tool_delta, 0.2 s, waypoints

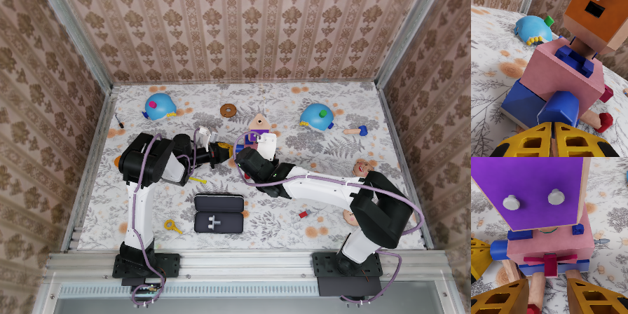R 57 827 472, -2 60 80, 99 11 -6, 27. L -38 896 537, 95 11 29, 31 -49 -82, 0. Camera 958, -2 87 49, 100 3 0

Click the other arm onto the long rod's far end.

R496552503481489507501 L500500500500500500500
